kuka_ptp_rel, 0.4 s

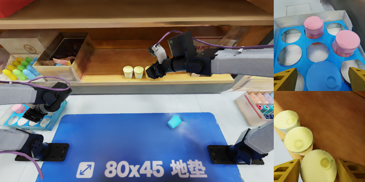R joints 42 95 66 -8 -8 -6, 337 -59 182, 49 65 -58, 79 -61 0, 47. L joints -16 77 25 -42 -58 -96, 181 493 62, 20 83 -52, 97 -23 0, 68. Camera -82 -3 555, 60 2 -80, 1 -100 -1

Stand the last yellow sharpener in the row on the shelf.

R: PTP_REL {A1 0.10, A2 0.08, A3 -0.73, A4 0.85, A5 0.30, A6 -0.20}
R: GRIP(3.1)
L: PTP_REL {A1 -0.12, A2 -0.01, A3 -0.10, A4 -0.07, A5 -0.04, A6 -0.22}
L: GRIP(68.3)
